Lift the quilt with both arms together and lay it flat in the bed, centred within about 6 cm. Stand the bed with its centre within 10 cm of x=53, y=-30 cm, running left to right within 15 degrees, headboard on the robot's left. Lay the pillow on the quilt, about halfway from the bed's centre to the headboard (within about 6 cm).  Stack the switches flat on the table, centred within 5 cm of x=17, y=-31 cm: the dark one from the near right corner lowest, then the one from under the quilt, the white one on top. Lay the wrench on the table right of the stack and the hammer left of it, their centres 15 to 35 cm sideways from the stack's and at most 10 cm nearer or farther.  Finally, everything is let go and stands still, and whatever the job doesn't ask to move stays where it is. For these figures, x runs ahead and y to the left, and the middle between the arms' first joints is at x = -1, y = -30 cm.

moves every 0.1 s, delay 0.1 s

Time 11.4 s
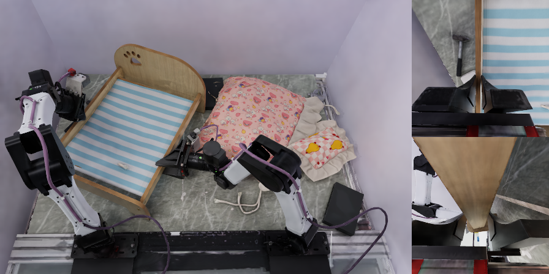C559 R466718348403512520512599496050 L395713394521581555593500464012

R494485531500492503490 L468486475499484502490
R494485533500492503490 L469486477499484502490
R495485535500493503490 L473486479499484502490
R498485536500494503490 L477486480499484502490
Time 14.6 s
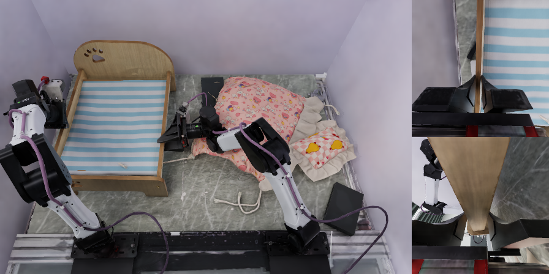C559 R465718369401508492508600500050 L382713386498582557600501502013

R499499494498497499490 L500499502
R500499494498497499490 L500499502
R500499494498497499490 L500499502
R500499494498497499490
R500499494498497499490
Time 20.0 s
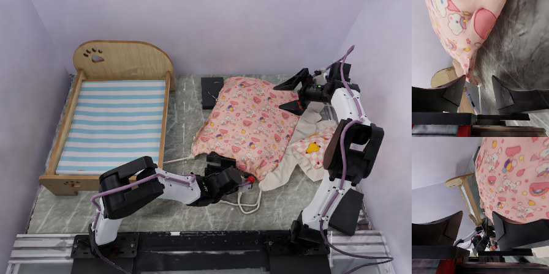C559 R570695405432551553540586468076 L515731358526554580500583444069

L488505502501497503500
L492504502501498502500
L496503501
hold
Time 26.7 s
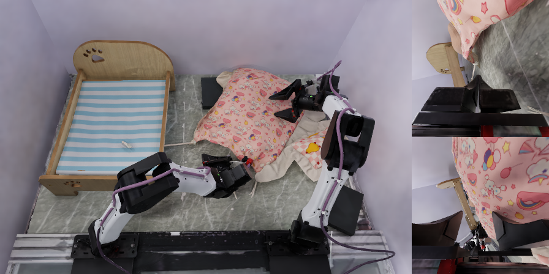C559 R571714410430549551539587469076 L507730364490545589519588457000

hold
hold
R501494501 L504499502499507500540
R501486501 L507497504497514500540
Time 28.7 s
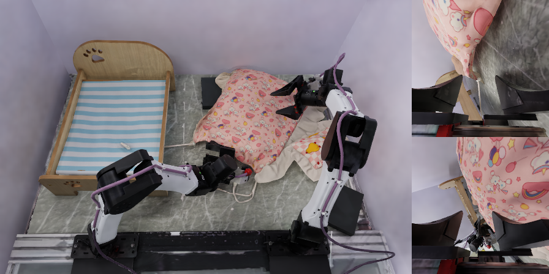C559 R571706409431552549539585465076 L514730366528556578492582443086

R499495500 L499491502501502496500
R499503499 L499491502501502497500
R499505499 L500493503
R498505499 L500497502
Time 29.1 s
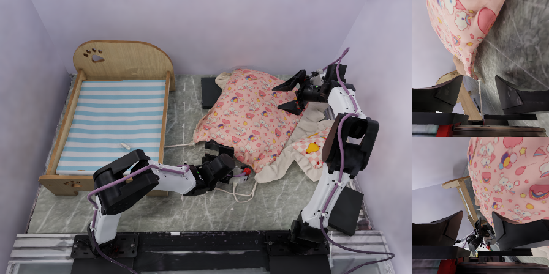C559 R571702410431551552540586469076 L513728366530555578493582444086

R498506499
R499506499 L499503499
R500506499 L499503499
R500507499
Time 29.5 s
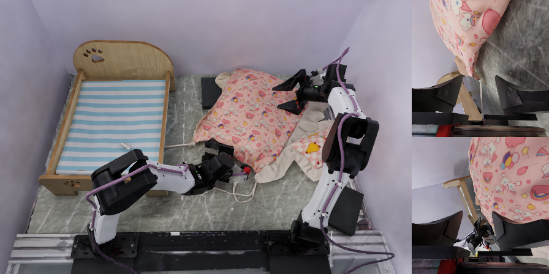C559 R571702410430550552540587470076 L514727367532555578494583444086

R499507499
R499507499
R500507499
R500507499
R500506500
R500505500
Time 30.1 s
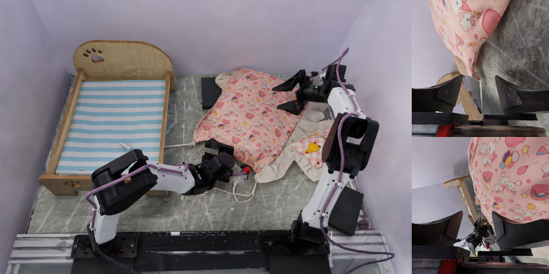C559 R571702410430550551540587470076 L514727367532555578494583444086

R500503500
hold
hold
hold
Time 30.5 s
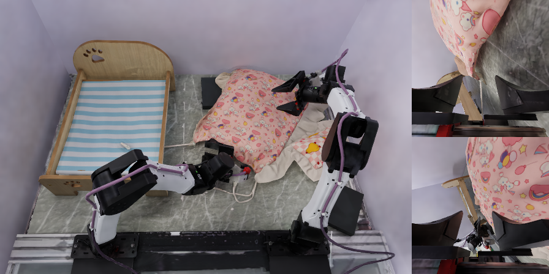C559 R571703410430550551539586469076 L514727367532555578494583444086

L503501509
L507501518
L510501526
L514501532
L516502532
L516503530
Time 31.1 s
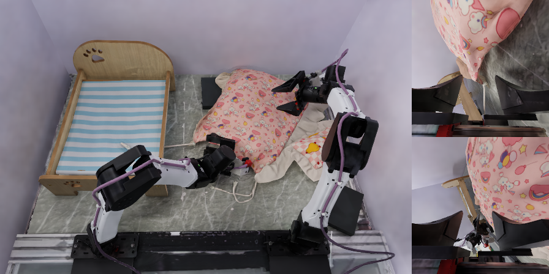C559 R571703410430550551539586469076 L515727374530554579495583445086

L517503529
L516504529
L513504521
L509504512
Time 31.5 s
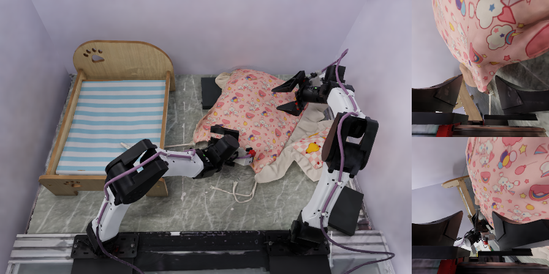C559 R571703410430550551539586469076 L519727383530554579496583445086

L506504504498502501460
L506504502499502501460
L506503502499502500460
L506500503500501500460
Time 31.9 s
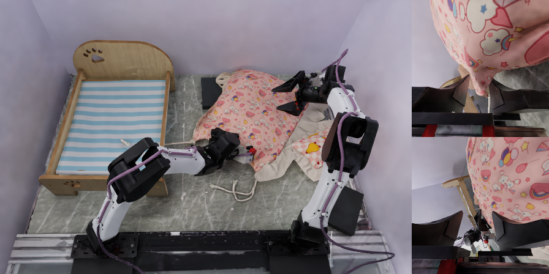C559 R571703410430550551539586469076 L519728384529555578494582444046

L505498503500501499460
L503497502500500498465
L501500501500500499468
L499501500500500500470
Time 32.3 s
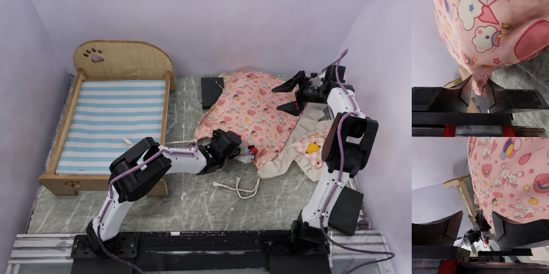C559 R571703410430550551539586469076 L521728385531555578493583444031

L499501500500499500470
L499501500500499500470
R501504500 L494500491502495499490
R500507500 L489498482504491499490
R500511500 L485498473505487498490
R500512501 L479496468506483497490
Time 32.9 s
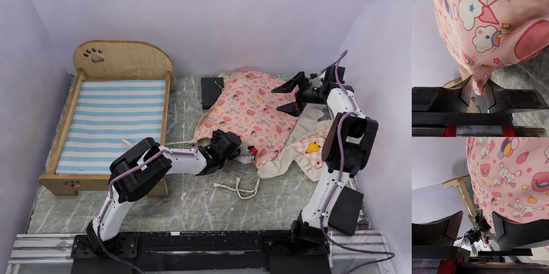C559 R571705410430551550539586468076 L520728383529554579494583445031

R501512503 L477491467507481497490
R501513504 L475486469508481496490
R501514504 L474483473507479496490
R501516503 L473481475507479497490
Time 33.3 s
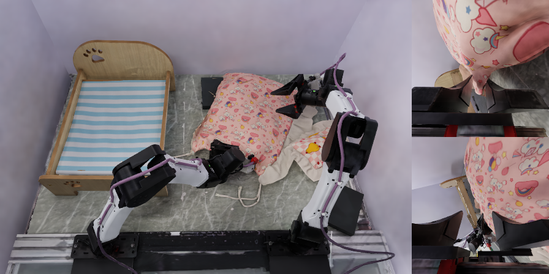C559 R571707409430550551539586468076 L517731374520551584501585448030

R501514503 L476481482506482497490
R501514503 L476480485505482496490
R501513503 L477478488505482496490
R501513503 L479478488505483496490
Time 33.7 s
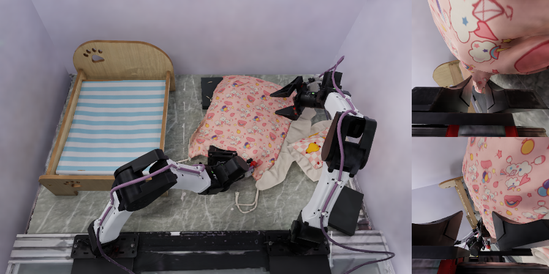C559 R571710409430550551539586469076 L513732369509550586505586450029

R501512503 L485477490505486496490
R501511503 L488476490506487495490
R501511502 L488477491506487495490
R501512502 L487477490506487496490
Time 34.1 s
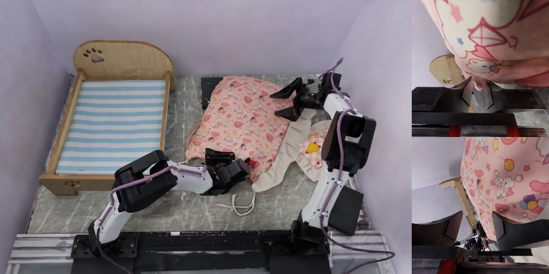C559 R571711409430550551539586469076 L510731367501550587510586450027

R501512502 L488478490506487496490
R501511502 L492479492505490496490
R500509502 L494480493505492496490
R500507502 L496482495505494497490
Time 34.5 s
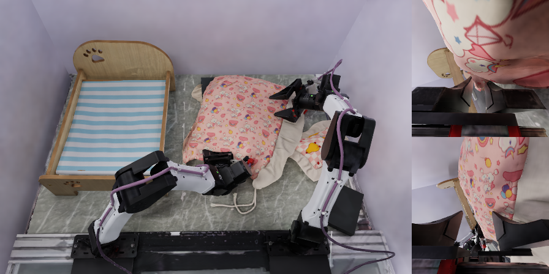C559 R571713409430550551539586469076 L508730365494549587514587452027

R500507502 L497483496505495497490
R501507502 L498483497505496497490
R501507502 L499483497505497497490
R501506502 L499484498505497497490
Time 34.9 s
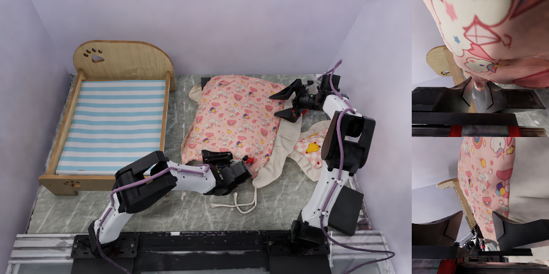C559 R571713410430550551539587469076 L507730365492549587516587453026

R500504501 L500484499505498497490
L500485500504499497490
L501488502503499497490
L500493502502499498490
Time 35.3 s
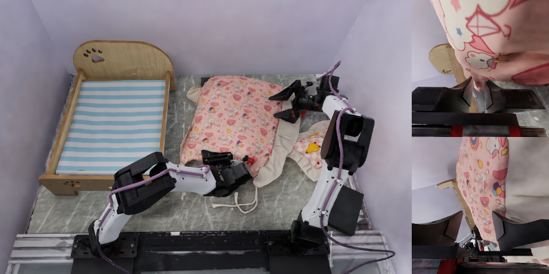C559 R571715410430550551539586469076 L507727364491546588517588456026

L500499502
hold
hold
hold
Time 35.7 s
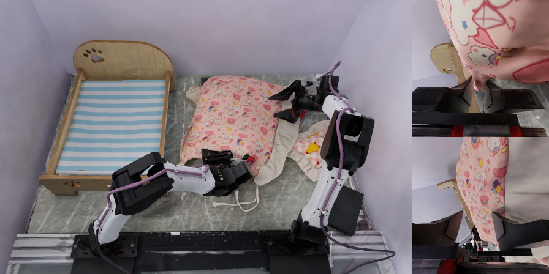C559 R571715410430550551539586469076 L507725364491545589518588457025

L500502501
L500502501
L501502501
L501502500
L501502500
L501502500
R507511494500507500500 L500502500
R513524489500513500500 L500502500
R515527487500515500500 L500502500
R516518498502516498500 L501503500
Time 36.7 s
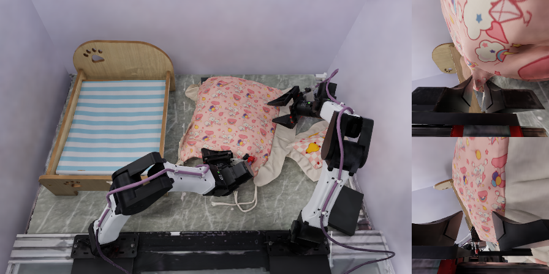C559 R570721406430550551536586465075 L506724364490544589516589458025

R515511510505516496500 L503505500499500496490
R505508520504513495500 L504505499499500496490
R497508527503511494500 L504504499499500496490
R491509533502509493500 L503504499499500496490
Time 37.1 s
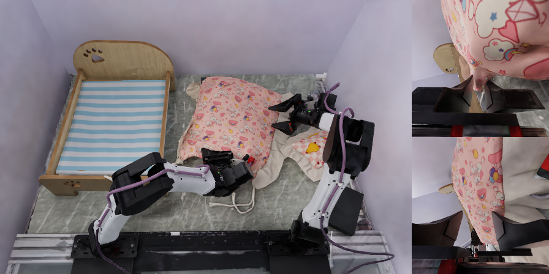C559 R571724405434547559530588463075 L507724364490544589516589458025

R485510535501507494500 L502504500
R489511528500505496500 L501504499
R496511519499505497500 L501504499
R501510510498505497460 L500504499498501502490
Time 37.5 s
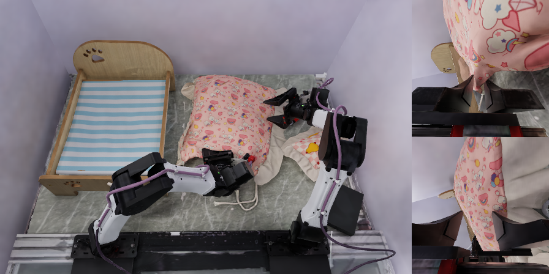C559 R567724413438548562532588465075 L507725364491544590520589459025

R502510507497504497460 L499503499498502503490
R501509506498503498460 L498503499498502504490
R500504505499502499463 L497502499499502506490
R500502505499502499468 L496501499499501506490
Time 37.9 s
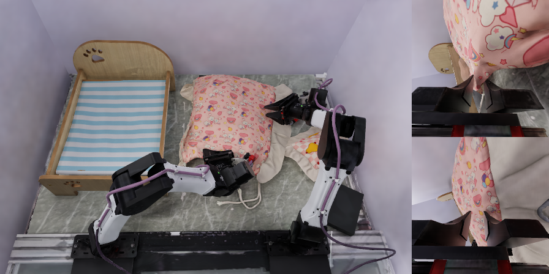C559 R568727413440550563533587462023 L508725364493545589524588458024

R499498505500501499486 L496501499499501506490
R501495505 L495501500499501506490
R502495504 L495501499499501505490
R502497501 L496501499499500505490
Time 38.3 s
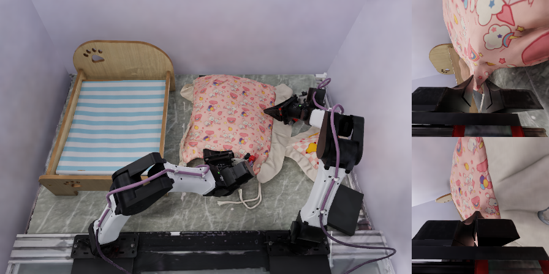C559 R567727415442551563534586461000 L508725364493545589522588457024

R501481499501500501500 L496483499500500504490
R502463498502500502500 L497464499501500504490
R502445499503500502500 L499446499502500502490
R502427499505500502500 L500430500504499500490
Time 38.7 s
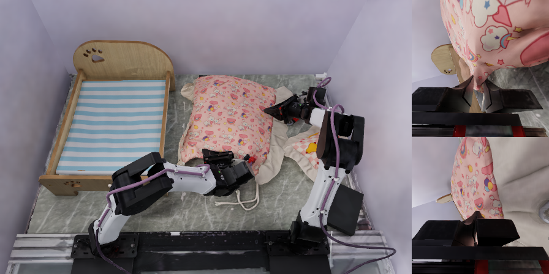C559 R567726414441552562533585459000 L507724364491546588515588455023

R500415499507500502500 L500419500506499498490
R500413497507499503500 L499415500507498498490
R499419494505499504500 L497415499507498498490
R499426491503499504500 L495417498507498499490
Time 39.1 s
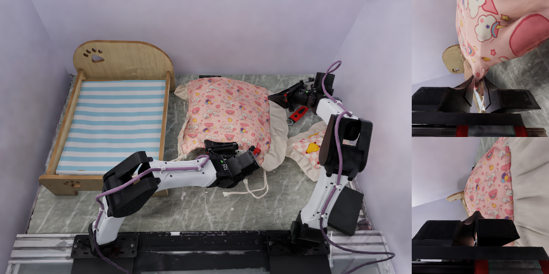C559 R568706417442549565532587464000 L509707365491546588513588455021

R499447489501498504500 L493435497507498499490
R499464488501498503500 L492451497507497499490
R499477489501498503500 L491466497507497499490
R500484490501498503500 L493472498507497498490
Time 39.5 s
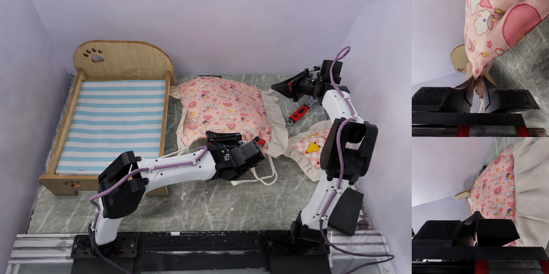C559 R567694417441548566531588464000 L509696365491546588512588455020

R500482491503498502500 L494473498508497497490
R501482492504498502500 L494473499508497497490
R501482494504499502500 L495474499508497497490
R501486495503499501500 L495476500507497497490
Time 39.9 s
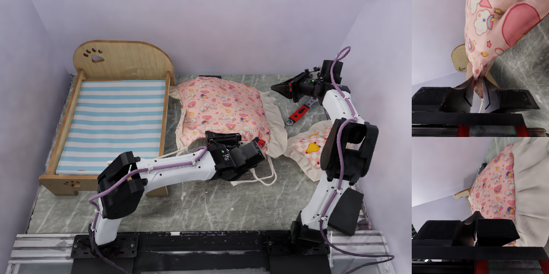C559 R567693416440547565530588464000 L509694364491546588511589455020

R501494497 L496482502506497497490
R500502499 L498490502504498498490
R500507500 L500498502
R500507500 L502503501
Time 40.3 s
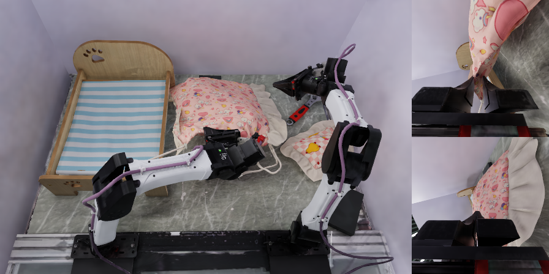C559 R567688414439544566530590467000 L507688364490540591514591461019

R500507501 L503505501
R500507501 L503505501
R500506501 L502506500
R500506501 L502506500
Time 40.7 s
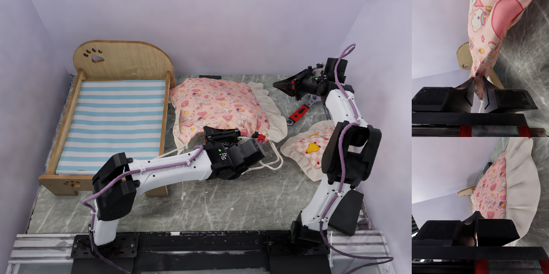C559 R567688414439544566529590467000 L508687364490539591515591462018

R500506501 L502506500
R500506501 L501506500
R500506501 L501506500
R501505501 L501506500
R501505501 L501506500
R500505501 L501506500
